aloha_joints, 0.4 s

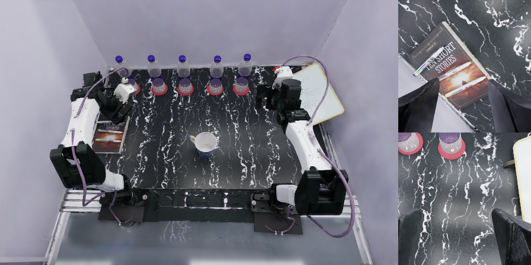R joints 4 70 53 -10 -6 -1, 381 -264 219, 88 15 -45, 17 -99 -1, 90. L joints 13 80 72 -56 15 52, 304 357 173, 47 -17 -87, -63 -75 -19, 60. Camera -214 -38 958, 49 5 -87, 6 -100 -3
[0.232, 1.400, 1.249, -0.983, 0.270, 0.906, 0.66, 0.069, 1.220, 0.920, -0.182, -0.097, -0.009, 0.99]

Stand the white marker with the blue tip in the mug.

[0.251, 1.560, 1.382, -1.125, 0.284, 1.194, 0.54, 0.042, 1.000, 0.902, -0.529, -0.024, 0.022, 1.00]
